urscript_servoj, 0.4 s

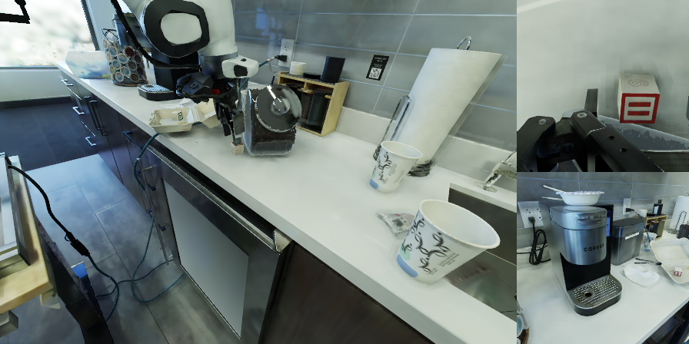R joints -54 21 26 -119 -13 150 -5, 563 -291 54, 19 -5 -98, 26 97 0, 64. Camera 202 -706 298, 64 54 -55, 68 -72 9
servoj([-0.9439, 0.3666, 0.4614, -2.0820, -0.2343, 2.6121, -0.0863])
rq_move(70)

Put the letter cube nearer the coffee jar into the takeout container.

servoj([-0.8884, 0.4654, 0.4087, -2.0297, -0.2878, 2.6659, -0.0413])
rq_move(69)
